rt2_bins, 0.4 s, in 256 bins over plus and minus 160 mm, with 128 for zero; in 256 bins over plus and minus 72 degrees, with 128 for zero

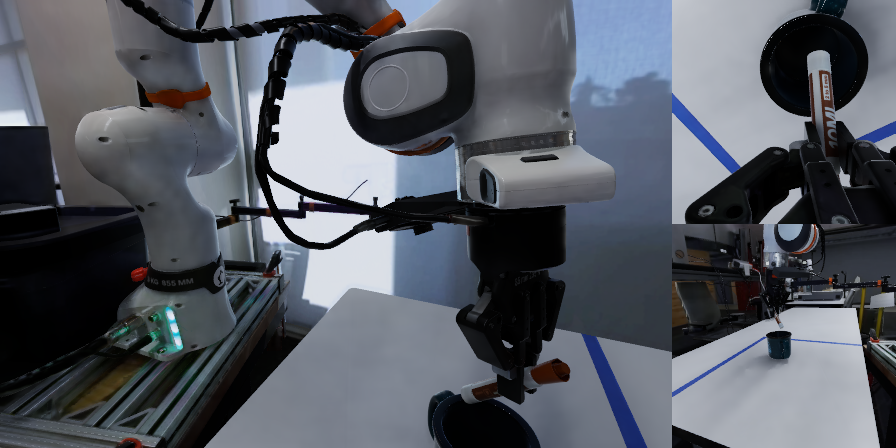R 468 -209 174, 10 -12 -99, 74 68 -1, 17. Camera 348 -484 400, -16 95 -28, 99 16 -1

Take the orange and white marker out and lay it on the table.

0 135 134 128 132 132 140 255
